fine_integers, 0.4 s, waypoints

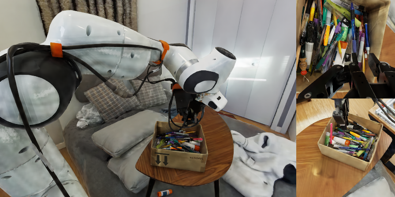R 494 -136 175, 12 35 -93, 78 54 31, 20. Camera -60 -333 586, 73 52 -45, 57 -82 -3
49429,-13582,17501,-13625,-27147,-5820,1976

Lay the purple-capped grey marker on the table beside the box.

52523,-10130,10000,-14603,-26682,-6383,2025
